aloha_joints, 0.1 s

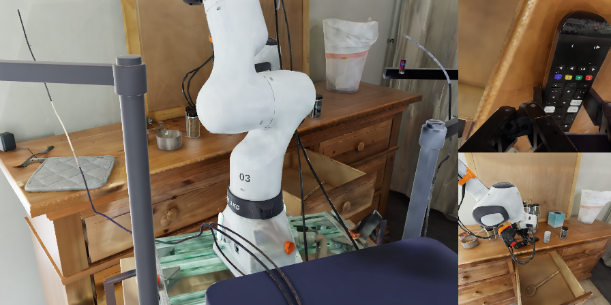R joints 14 31 -33 -124 56 165 -19, 580 -252 19, 34 -13 -93, 69 71 15, 46. Camera -741 288 506, 88 -27 -38, -29 -96 0
[0.244, 0.540, -0.578, -2.158, 0.979, 2.877, -0.330, 0.53]

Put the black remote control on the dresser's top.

[0.246, 0.533, -0.578, -2.163, 0.979, 2.878, -0.332, 0.08]
